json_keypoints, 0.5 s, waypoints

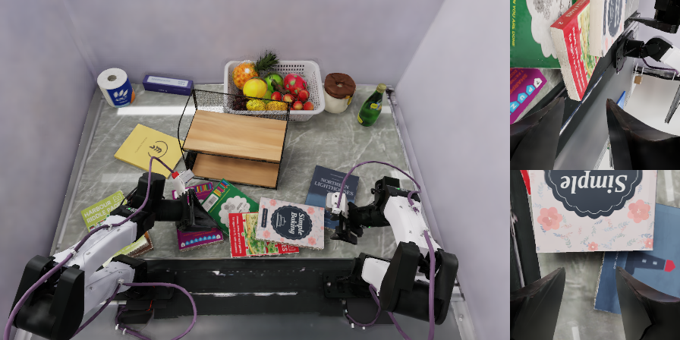R 152 -246 69, 12 73 -67, 99 -13 4, 56. L 149 108 109, 17 -87 -46, -10 -48 87, 47. Camera -185 2 969, 51 -2 -86, -1 -100 2
{"right": {"points": [136.8, -333.2, 149.8, 114.1, -240.7, 67.6, 189.3, -250.7, 70.5]}, "left": {"points": [129.3, 212.3, 165.0, 145.7, 91.7, 138.5, 152.6, 124.0, 80.3]}}

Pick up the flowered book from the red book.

{"right": {"points": [141.6, -318.4, 124.6, 119.5, -225.9, 42.3, 194.2, -235.7, 45.7]}, "left": {"points": [129.0, 212.0, 165.5, 145.7, 91.7, 138.2, 152.5, 124.0, 80.6]}}
